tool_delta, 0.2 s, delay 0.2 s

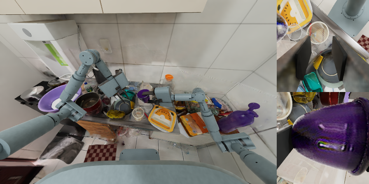R 54 442 361, -83 44 35, -41 -90 14, 78. L -91 421 327, 39 91 -16, -79 24 -56, 32. Base. Camera 680, -1 73 69, 100 1 0

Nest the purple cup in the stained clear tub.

R542460562491507488495 L500500500500500500501 B500500500
